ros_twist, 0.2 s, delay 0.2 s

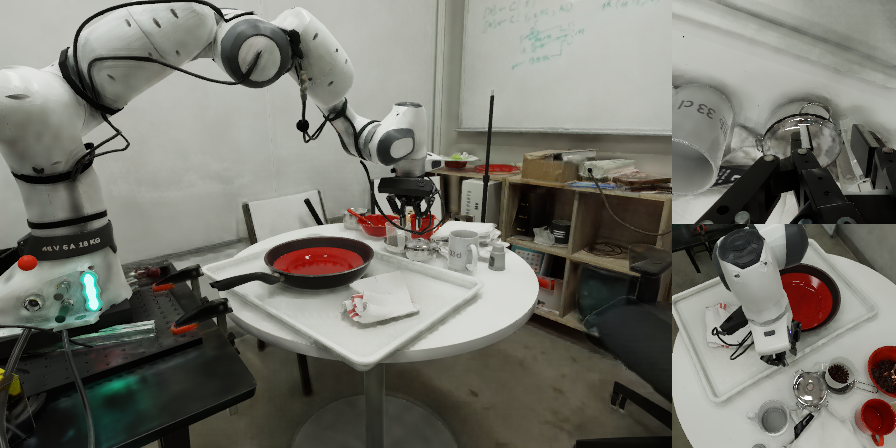R 787 5 130, 20 16 -97, -53 85 3, 35. Camera 32 -776 450, 52 81 -28, 84 -55 -3

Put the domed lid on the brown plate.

twist: {linear: {x: 0.059, y: 0.043, z: -0.022}, angular: {x: -0.01, y: -0.18, z: -0.41}}
gripper: {position: 0.031}
